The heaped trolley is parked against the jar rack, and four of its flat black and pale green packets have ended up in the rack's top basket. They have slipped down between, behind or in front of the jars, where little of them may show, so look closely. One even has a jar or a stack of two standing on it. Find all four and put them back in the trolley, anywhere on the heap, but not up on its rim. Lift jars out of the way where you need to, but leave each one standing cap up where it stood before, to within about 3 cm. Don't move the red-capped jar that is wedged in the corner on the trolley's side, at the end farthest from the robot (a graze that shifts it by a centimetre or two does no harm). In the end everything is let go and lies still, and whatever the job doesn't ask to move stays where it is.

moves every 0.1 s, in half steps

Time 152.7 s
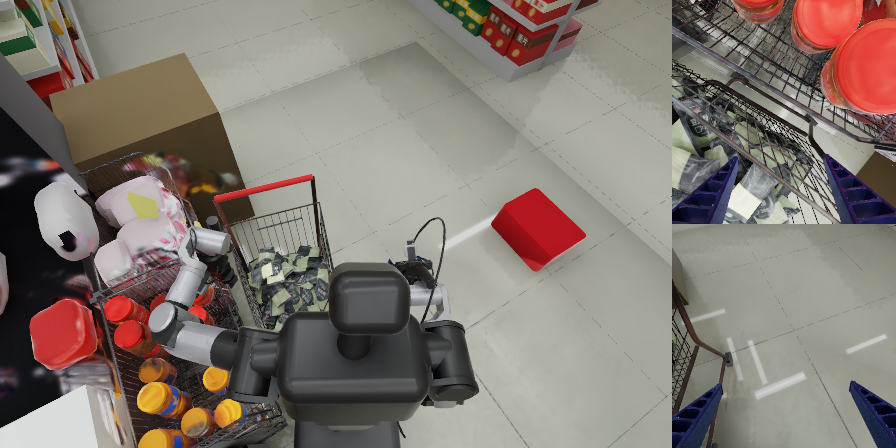C559 R566821403490560579599499514104e576783284 L396816371491599486410498543069e395742315

L387494441508448498500
L388498445511446501500
L394500452512446505500
L398502457513448507500e483476447
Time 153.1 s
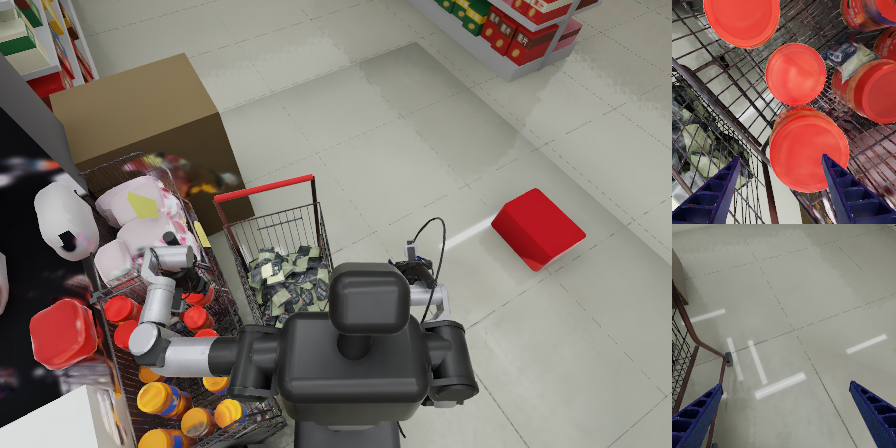C559 R566821403490560579599499514104e576783284 L373815361495600492400495505068e390737301

L404506461514448506500e489482451
L404510463515448508500
L409512466518450509500
L408510466518450509500
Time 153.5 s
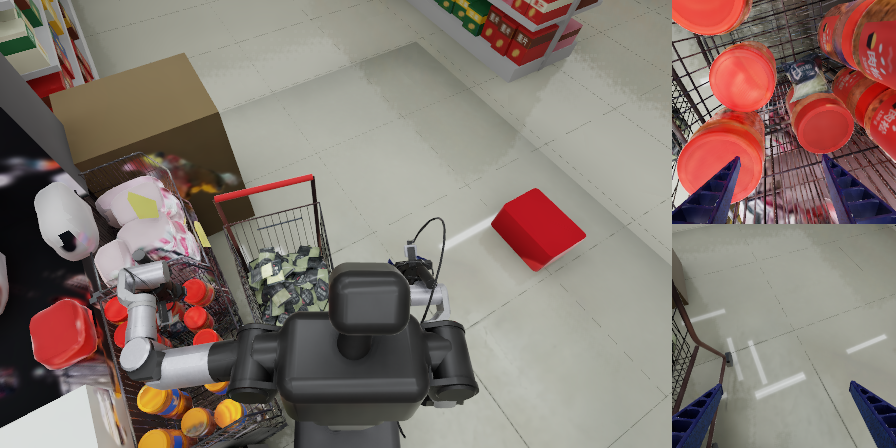C559 R566821403490560579599499514104e576783284 L354817354490600501406491468068e388736293

L421522470513456508500
L433532475511462507500
L466552486507478502500
L486566494503492501500
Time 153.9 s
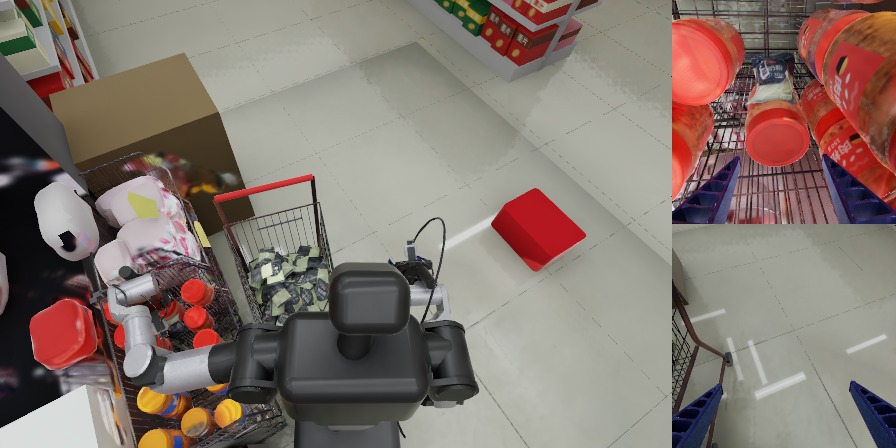C559 R566821403490560579599499514104e576783284 L342826350485599505415490447068e390740291

L499572503
L501570502
L501570504
L501570502
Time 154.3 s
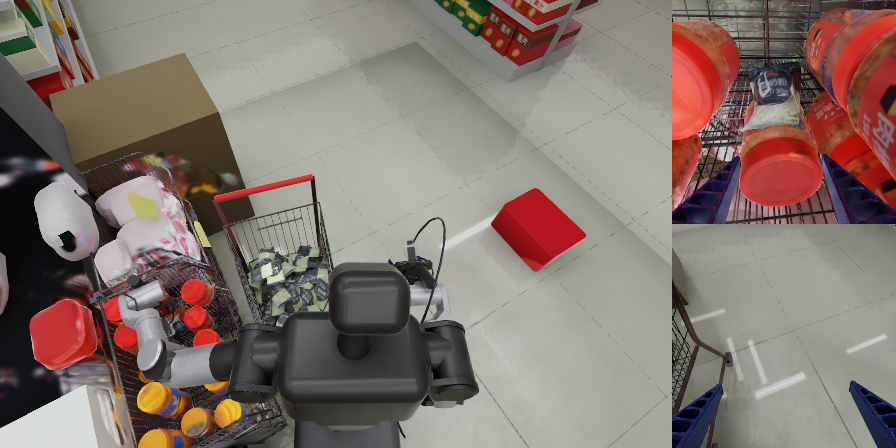C559 R566821403490560579599499514104e576783284 L342841350485599505415490448068e393747296

L501552502
L501536502
L501518504
L503506503
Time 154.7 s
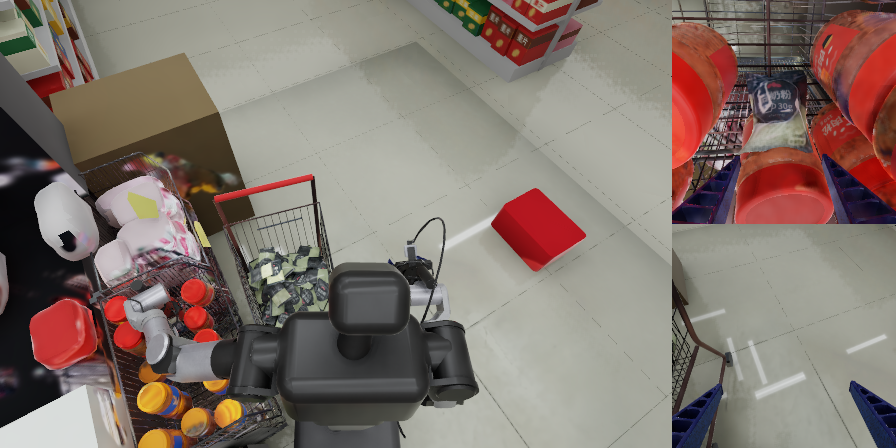C559 R566821403490560579599499514104e576783284 L342847350486599505416490447068e396751300

L499500504
L499500504
L501500504
hold
